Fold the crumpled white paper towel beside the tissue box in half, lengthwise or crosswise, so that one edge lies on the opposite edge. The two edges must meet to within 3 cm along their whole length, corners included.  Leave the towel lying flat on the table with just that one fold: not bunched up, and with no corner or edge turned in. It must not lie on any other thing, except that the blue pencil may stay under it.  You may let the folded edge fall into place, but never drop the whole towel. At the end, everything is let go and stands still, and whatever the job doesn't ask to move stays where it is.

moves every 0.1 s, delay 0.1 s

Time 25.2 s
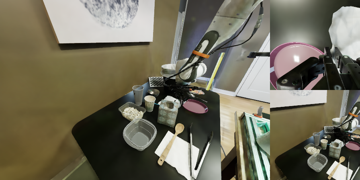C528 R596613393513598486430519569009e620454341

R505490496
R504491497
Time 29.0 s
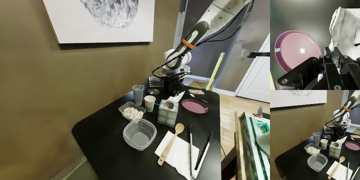C528 R586597404526593476434536566009e616457342

R470517525492501494491
R468521525491502494491
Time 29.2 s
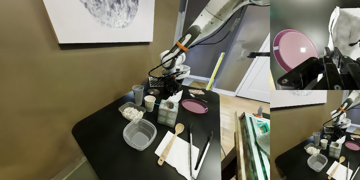C528 R582599409530591473435541564009e612463347

R469527524492502495491
R469532524493502497491
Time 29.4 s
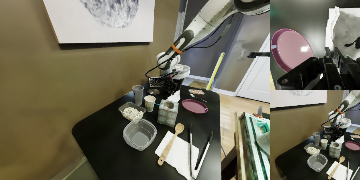C528 R580601411533590471436544563009e609468349

R474533519495502498491
R477531515496502500491
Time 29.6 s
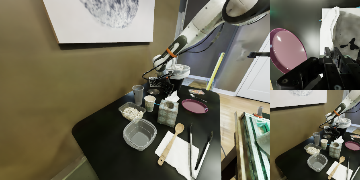C528 R577605415535588469437547562009e606475353

R479523512497502501514
R479515511498502503511
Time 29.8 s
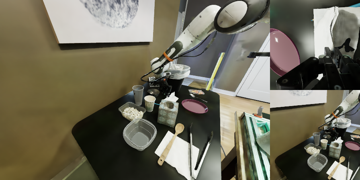C528 R574610417536588468438548562009e604482355

R478509513503502507516
R477505514507502511508
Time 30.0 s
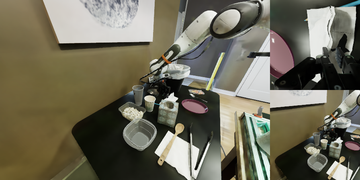C528 R572613419535588469437547562019e603485357

R481492509511502516511
R488480502514502519508
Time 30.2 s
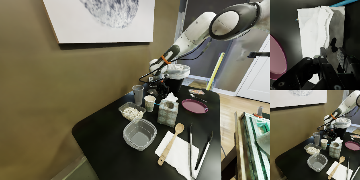C528 R569614423531591474435541564025e603486357

R501460488515502520519
R512444477515502521512
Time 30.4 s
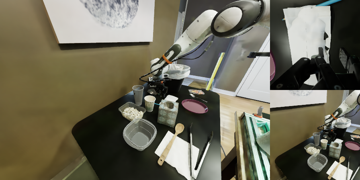C528 R566614427524595482432530567033e604482355

R521431465514501520528
R521444464509500515519
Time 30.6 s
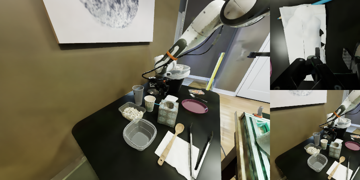C528 R566606427512599493431514571044e609470350

R525443459508499514518
R524442460505499510531
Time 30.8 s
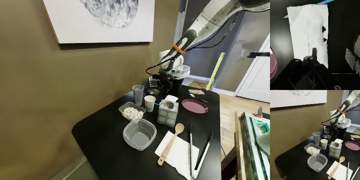C528 R568600425508600497430508571058e613462346

R524438461502499507523
R519451468500499505521
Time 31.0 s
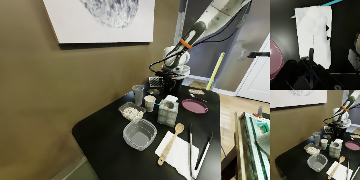C528 R572591420504600500430503571072e618454339

R512466476500499504512
R509483480499499503500
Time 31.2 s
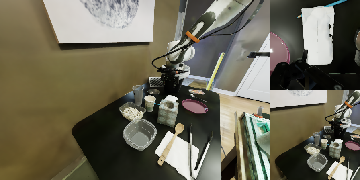C528 R573585419502600501430501571083e621450336

R506494484498499502500
R504498487498499502500
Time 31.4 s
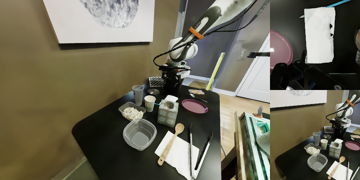C528 R574583417502600502430500571084e623448333

R502498490498499502500
R502496493
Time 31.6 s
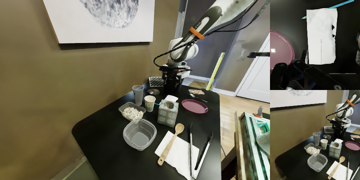C528 R575583416502600501430501571084e623448333

R501495496
R501495498
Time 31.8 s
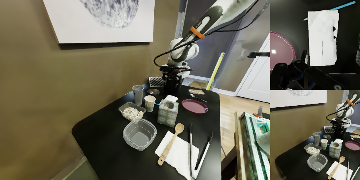C528 R575583415501600500429501571084e623447333

R500497499
hold
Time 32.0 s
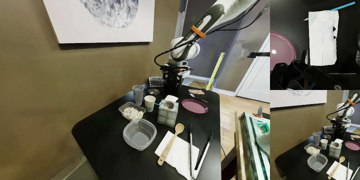C528 R575582414500600500429500571084e624447332

hold
R499502501
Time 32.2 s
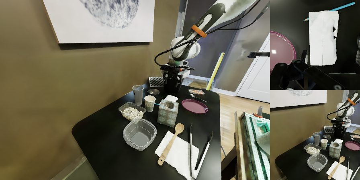C528 R575582414500600500429500571084e624446331

R499502501
R499502501
R499502502
R499502502
R499502502
R499502502
R499502502
R499502502
R499502502
R499501502
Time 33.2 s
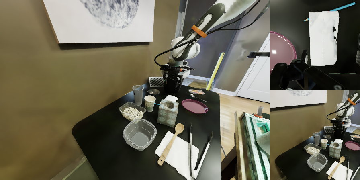C528 R575582414500600500429500571084e624446332

R499500502
R499500502
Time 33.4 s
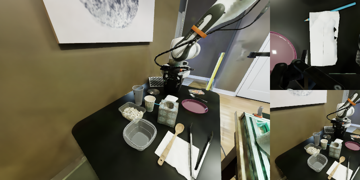C528 R575582414500600500429501571084e624447332

R499499502
hold
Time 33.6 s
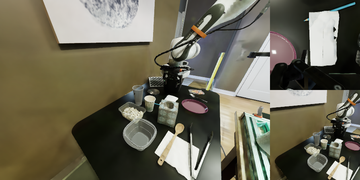C528 R575582414500600500429500571084e624447332

hold
hold
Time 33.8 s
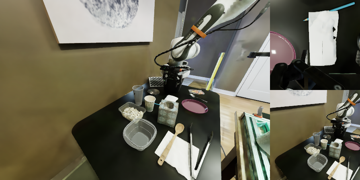C528 R575582414500600500429500571084e624447332

hold
hold
